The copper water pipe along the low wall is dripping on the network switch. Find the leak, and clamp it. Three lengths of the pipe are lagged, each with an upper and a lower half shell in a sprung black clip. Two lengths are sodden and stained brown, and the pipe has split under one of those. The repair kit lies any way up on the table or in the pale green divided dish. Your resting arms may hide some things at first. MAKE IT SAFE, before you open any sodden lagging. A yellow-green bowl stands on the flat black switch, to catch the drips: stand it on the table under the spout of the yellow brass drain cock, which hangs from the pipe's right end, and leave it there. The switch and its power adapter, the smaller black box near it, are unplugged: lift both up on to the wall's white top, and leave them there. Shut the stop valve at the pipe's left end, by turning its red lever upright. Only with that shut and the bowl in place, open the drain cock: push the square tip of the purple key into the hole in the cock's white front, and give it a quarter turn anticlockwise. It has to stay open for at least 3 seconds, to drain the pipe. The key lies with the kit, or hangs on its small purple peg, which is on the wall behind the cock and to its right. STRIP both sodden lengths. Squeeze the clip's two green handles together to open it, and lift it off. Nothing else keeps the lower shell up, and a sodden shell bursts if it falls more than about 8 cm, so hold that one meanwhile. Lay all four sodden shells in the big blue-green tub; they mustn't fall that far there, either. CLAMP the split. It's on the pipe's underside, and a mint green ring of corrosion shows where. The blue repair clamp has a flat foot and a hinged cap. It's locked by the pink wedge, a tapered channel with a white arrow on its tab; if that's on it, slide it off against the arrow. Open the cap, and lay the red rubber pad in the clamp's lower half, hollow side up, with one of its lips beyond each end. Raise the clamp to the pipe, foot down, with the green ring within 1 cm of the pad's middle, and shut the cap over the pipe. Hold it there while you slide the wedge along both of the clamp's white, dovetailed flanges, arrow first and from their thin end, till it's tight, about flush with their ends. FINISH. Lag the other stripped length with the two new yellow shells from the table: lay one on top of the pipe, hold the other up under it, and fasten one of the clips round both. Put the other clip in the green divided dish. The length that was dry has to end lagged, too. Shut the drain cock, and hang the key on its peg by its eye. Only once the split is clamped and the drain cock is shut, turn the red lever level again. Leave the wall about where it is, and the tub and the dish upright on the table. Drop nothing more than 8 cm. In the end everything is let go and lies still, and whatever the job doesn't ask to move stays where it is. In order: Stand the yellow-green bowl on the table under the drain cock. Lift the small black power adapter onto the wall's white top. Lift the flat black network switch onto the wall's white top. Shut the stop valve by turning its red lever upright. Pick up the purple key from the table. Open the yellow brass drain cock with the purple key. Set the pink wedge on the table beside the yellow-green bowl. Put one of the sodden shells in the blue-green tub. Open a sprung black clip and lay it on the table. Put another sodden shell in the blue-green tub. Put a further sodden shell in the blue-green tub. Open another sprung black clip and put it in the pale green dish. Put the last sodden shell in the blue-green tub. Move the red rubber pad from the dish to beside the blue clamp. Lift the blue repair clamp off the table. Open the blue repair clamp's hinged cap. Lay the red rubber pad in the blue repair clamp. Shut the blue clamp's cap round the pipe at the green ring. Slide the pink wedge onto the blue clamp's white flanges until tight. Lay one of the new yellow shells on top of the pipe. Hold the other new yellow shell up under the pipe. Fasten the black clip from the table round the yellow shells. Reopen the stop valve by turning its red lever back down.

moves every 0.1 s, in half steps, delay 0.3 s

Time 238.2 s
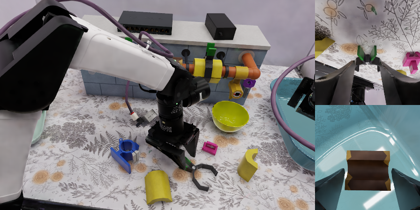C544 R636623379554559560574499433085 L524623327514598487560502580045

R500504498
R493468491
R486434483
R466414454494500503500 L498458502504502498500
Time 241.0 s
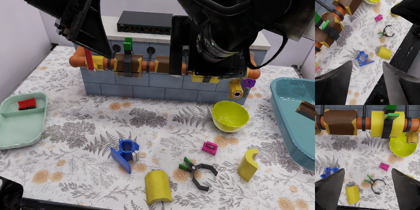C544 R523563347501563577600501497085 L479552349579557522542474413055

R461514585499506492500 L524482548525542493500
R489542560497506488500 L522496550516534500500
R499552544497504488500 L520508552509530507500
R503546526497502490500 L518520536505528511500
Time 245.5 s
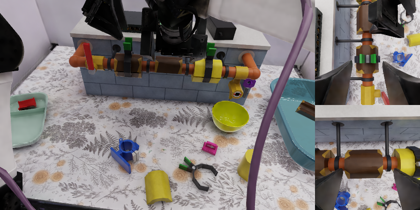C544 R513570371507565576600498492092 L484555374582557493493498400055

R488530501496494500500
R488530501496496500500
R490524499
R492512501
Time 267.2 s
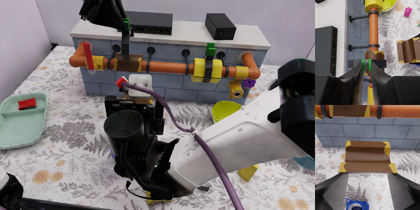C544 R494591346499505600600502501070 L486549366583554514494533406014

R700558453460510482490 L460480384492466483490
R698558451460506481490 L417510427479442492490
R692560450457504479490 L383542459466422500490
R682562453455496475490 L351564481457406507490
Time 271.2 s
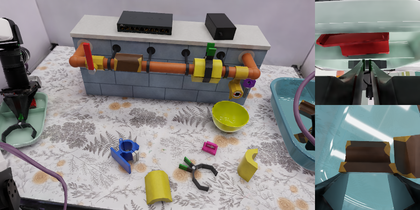C544 R621622345479581556594500535070 L402624361510591459597499522014

hold
hold
hold
hold
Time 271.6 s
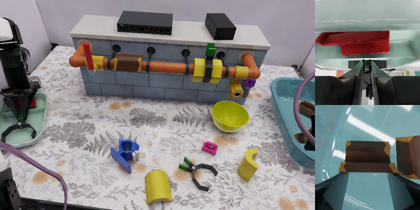C544 R620622345478580555594502535070 L402623361510590458597499522014

hold
R502498502500500498514 L498498500500500502533
R502498502500500498514 L498498502500500502533
R502498502500500498514 L500498502500500500529
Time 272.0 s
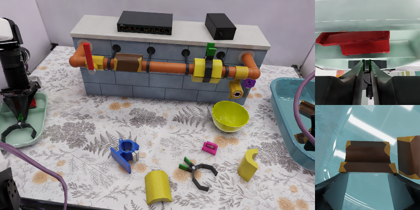C544 R620622345477580555594502535070 L402623361510590458597499522014

hold
hold
hold
hold
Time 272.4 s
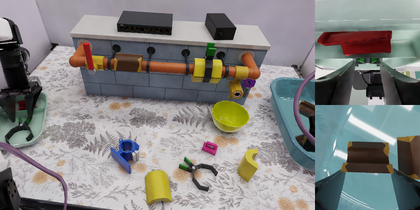C544 R620622345477580555594502535083 L402623361510590458597500522045

hold
hold
hold
hold
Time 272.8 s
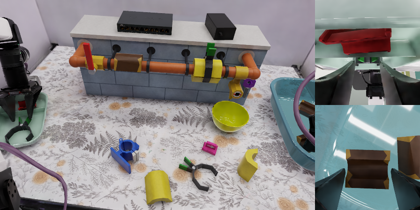C544 R620622345477580555594502535083 L402623361510590459597500522045

R512456503504502496500
R521414504505502493500
R517374494505502493500 L500474502504500502500
R508350483507502493500 L498444504506500503500
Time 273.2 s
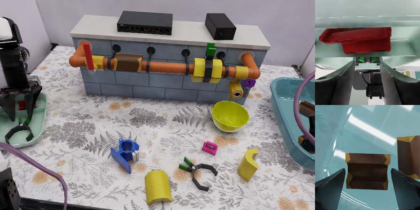C544 R620622345477580555594502535083 L402623361510590458597500522045

R475358459 L499430506508500503500
R445376442498502504500 L499420506512498503500
R394406438501510510500 L499440508521494506500
R362428441506518513500 L499464510527490507500
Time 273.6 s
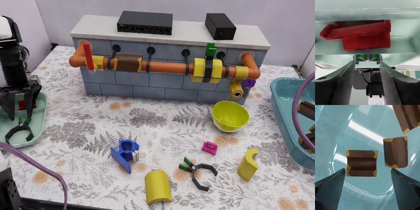C544 R622608346480579558594497535083 L402622361510590458597500522045

R335440451512526517500 L496482521537488510521
R332454455512532519500 L492492533546486513521
R345456466512540521500 L487498548552484516515
R356458476512546519500 L485496558559484519500
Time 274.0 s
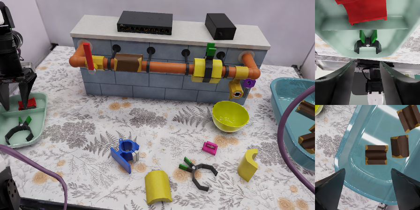C544 R608588338483575564594493533083 L401612362508594466597501524048

R365442497518548520500 L483500562559484519500
R371426515524550519500 L479502565559486519500
R377430534524552517500 L478504567557486520500
R377428552526552515500 L477506565555488522500
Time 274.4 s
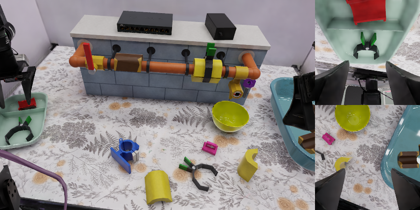C544 R578578331481568571595496530083 L401611365503599485595502530066

R377426567530552515500 L479506565555488520500
R371428571534548514500 L481506567553488520500
R367424570536544516500 L482504571555488520500
R361418566538538518500 L480504573555490522500
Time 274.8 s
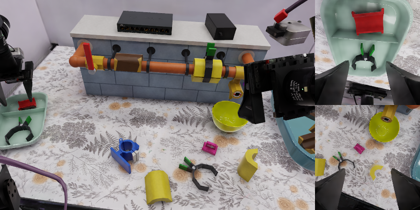C544 R552572330481565574596498527083 L400612369496600505594502535066

R363414566539536520500 L478500573553490520500
R361420568536532518500 L475494577551490520500
R381440568530530513500 L478488571542492517500
R399454568523528507500 L485486558534496514500
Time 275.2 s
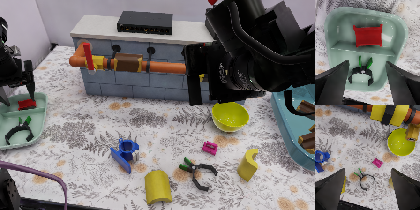C544 R530568336488561579598495519083 L399614372490598520592501540066

R413464570519526506500 L489484544525498511500
R420466574517524506500 L494484535519500510500
R423476579515524504509 L495486529517500508500
R425484585512524501509 L497486527515500508500
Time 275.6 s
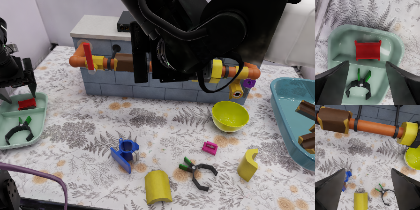C544 R506562346492551585599497511083 L397616378484593533590500544066

R444508575510522497507 L497488525515500506500
R467532564505520491500 L496490521513500505500
R485540546505516493500 L496494517508500503500
R487528544508512499500 L495498509
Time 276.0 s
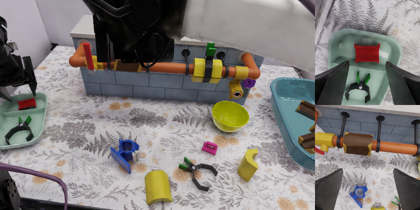C544 R489560357496548588600499505092 L396615380482592536590500544066

R494506535511512505500 L498500504
R497488529513510507500
R501482524513510507500
R503480522513510507500
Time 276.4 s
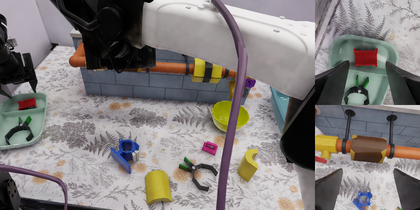C544 R484568362500550586600494503092 L396614382481590540590500544066

R504482520513510507500
R504482520511510505500
R506486517511510505500
R508490513506508501500
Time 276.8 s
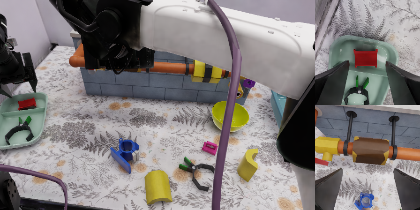C544 R483568363500550587600496503092 L396614382481589540590500544066

R503494508504506502500
hold
hold
hold
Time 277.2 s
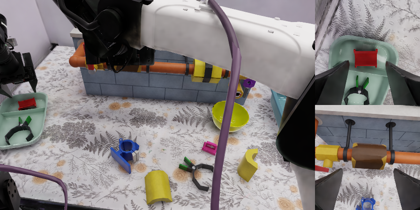C544 R484566365502546589600497499092 L396614382481589540590500544066

hold
hold
hold
R500504496
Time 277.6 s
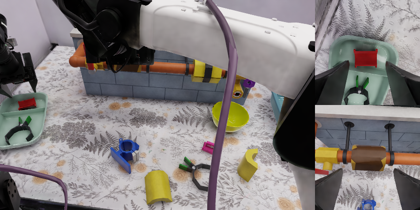C544 R484566366503545589600497498092 L396614382481589540590500544066

R502504498
R502504498
R502504498
R500504498
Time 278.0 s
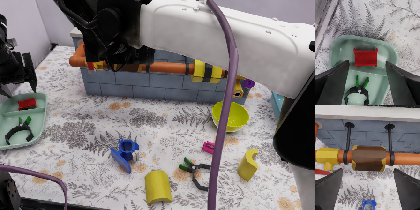C544 R484566366503545589600498497092 L396614382481590540590500544066

hold
hold
R504518504498496498500 L494526499498500498500
R511532509498496496500 L492550497496498496500
R512544515498496496500 L492562497
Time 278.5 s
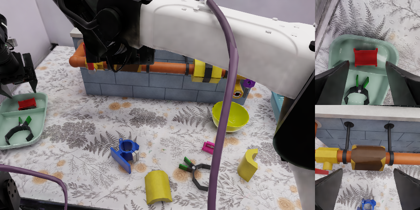C544 R484566366503545589600497497092 L396614382481590540590500544066

R510536521 L492566497
R501516526502496504500 L494556497
R493508527503496506500 L492546501
R491506525505496507500 L492542503
R491508523503496506500 L492544501
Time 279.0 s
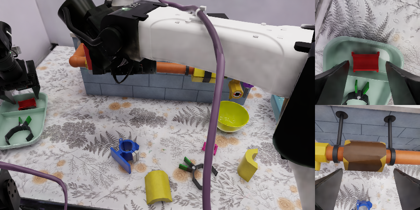C544 R486574367506547588600493498092 L396621381482591537590500544066

R492510519502496504500 L492526503506500501500
R493512513 L493506505506500503500
R495514509 L493498505506500503500
R495514507 L494500503
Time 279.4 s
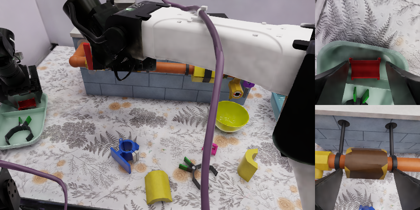C544 R485573371504545589600496498092 L396625382482591537590500544066

R497514506 L494500499
R497516506 L494500499
R499516506 L494500499
R498516504 L494500499
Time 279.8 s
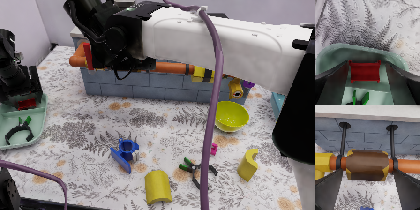C544 R485573371503545589600497498092 L396626382481590538590500544066

R500516504 L494500499
R500516504
R500516504
R500516504
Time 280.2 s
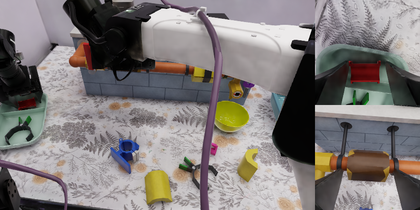C544 R484573371503544590600495499092 L396626383481590539590500544066

R500516504
R500516504
R500516504
R500516504
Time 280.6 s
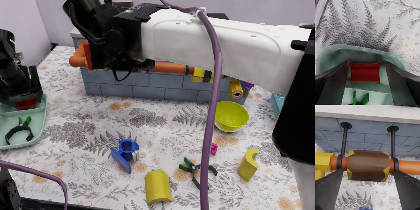C544 R484573371503544590600495499092 L396626383481590540590500544066

R500516504
R500516504
R500516504496500504460 L500500498500500498460
R500516504496500504460 L502500498500500498460
R500514504496500504460 L504502498500500498460
R500510502496500502460 L504500500498502500460
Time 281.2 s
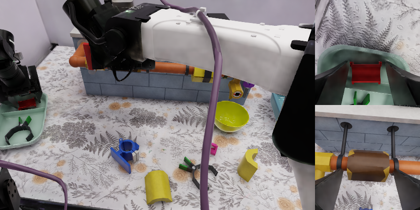C544 R484573371503544590600495499087 L395626383480589540590500544060

R500510502496500502460 L504500500498502500460
R500510502496500502460 L504500500498502500460
R500510502 L504500500
R500508502 L504500500
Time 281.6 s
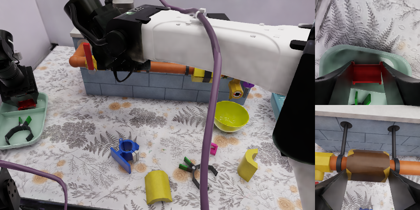C544 R484574371502544590600495500071 L395626382480589540590500545048

R502508502 L504500500
R502508502
R502508502
R502508502
R502508502
R502508502
R502508502
R502508502
R502508502
R502508502
R502508502
R502508502
